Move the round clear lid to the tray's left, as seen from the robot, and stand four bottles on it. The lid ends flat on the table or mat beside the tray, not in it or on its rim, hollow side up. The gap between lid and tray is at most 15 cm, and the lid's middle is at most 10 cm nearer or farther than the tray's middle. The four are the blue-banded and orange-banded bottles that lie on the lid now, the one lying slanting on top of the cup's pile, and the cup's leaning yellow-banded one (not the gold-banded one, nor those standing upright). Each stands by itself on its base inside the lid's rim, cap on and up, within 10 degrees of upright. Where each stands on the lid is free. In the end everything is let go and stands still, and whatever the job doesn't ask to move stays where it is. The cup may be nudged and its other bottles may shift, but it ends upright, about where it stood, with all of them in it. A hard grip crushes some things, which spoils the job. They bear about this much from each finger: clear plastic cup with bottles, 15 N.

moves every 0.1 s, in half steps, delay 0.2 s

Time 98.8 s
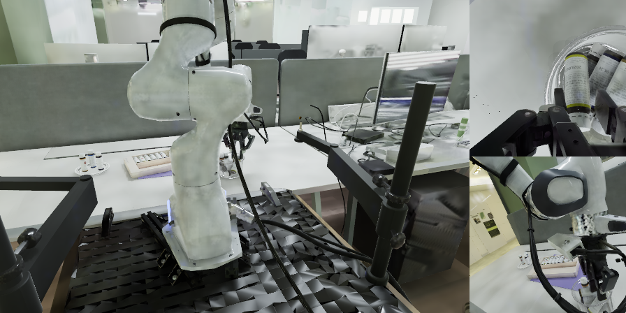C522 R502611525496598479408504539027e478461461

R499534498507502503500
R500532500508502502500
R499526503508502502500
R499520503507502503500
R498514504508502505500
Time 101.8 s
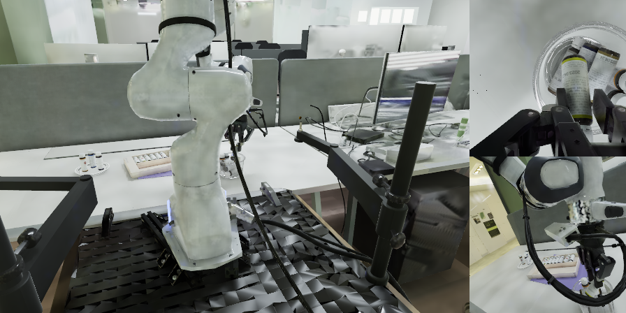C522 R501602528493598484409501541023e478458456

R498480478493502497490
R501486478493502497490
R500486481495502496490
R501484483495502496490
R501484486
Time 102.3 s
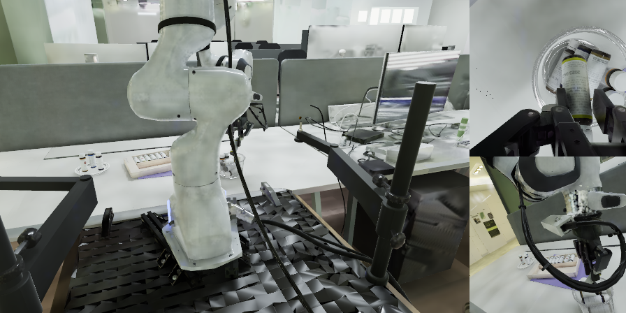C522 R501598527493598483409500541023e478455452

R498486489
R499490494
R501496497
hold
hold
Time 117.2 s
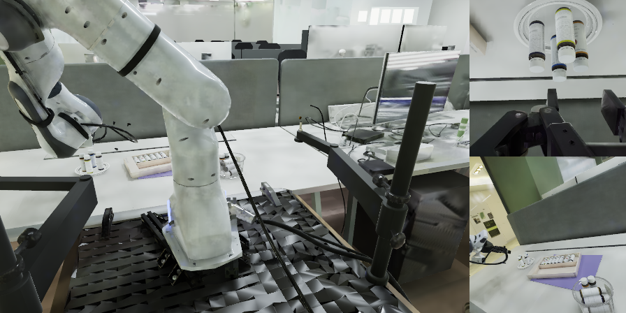C522 R355591515479570569404498473038e408481399

hold
hold
hold
hold
hold
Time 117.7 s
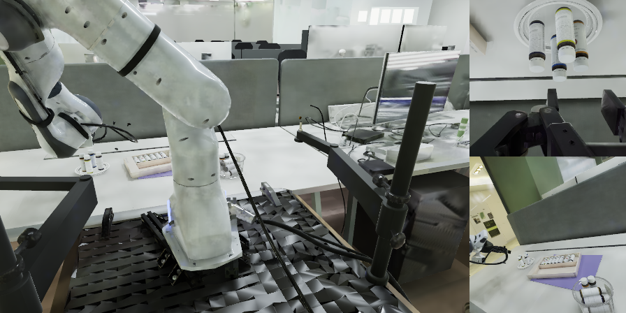C522 R355591515479570569404498473038e408481399

hold
hold
hold
hold
hold
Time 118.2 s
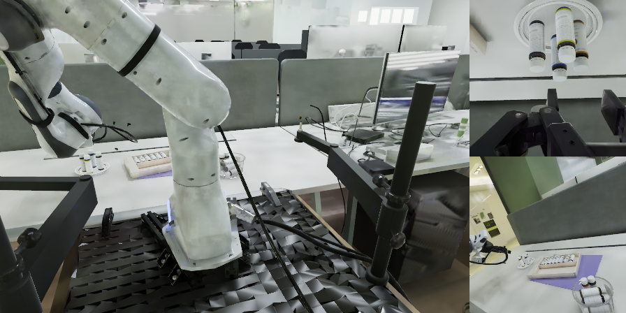C522 R355591515479570569404498473038e408481399

done
